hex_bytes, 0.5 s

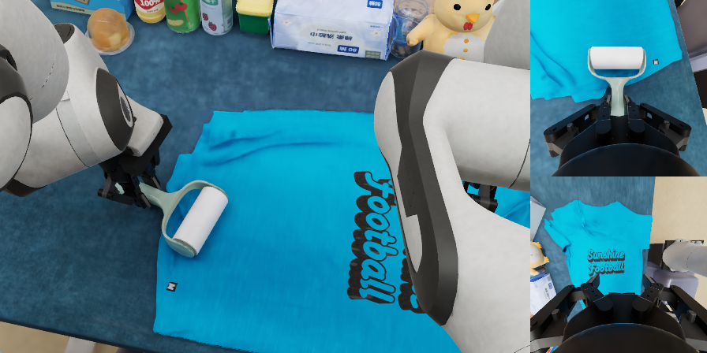R 233 746 398, -1 100 -3, -21 -3 -98, 85. L -186 1001 542, 24 96 -12, -44 -1 -90, 24. Camera 1055, 0 87 49, 100 0 0

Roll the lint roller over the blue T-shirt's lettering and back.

8008008008008008000008117FC7E37F5801801FF6
